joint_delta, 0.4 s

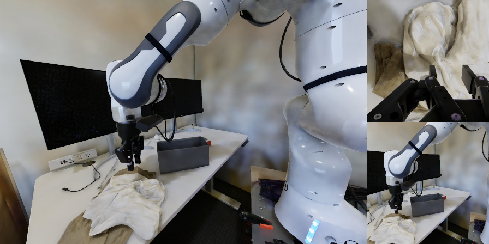R joints 10 9 5 -125 -1 135 1, 534 147 162, 0 0 -100, -28 96 0, 40. Camera 184 417 407, 45 -87 -22, -89 -45 -4

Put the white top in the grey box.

R501534499490496544503499
